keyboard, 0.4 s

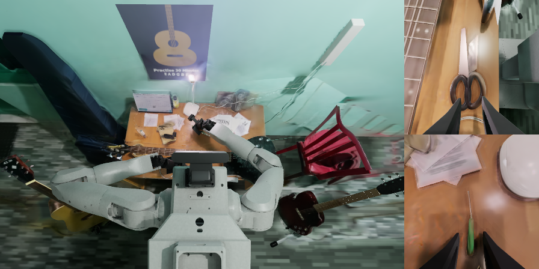R -25 1427 610, -44 84 32, 59 1 80, 31. L -116 1360 303, 55 84 2, 5 -1 -100, 26. Camera 1445, 2 93 36, 100 -2 0

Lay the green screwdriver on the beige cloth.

R> w1 e1 x31 L> a4 r18 s1
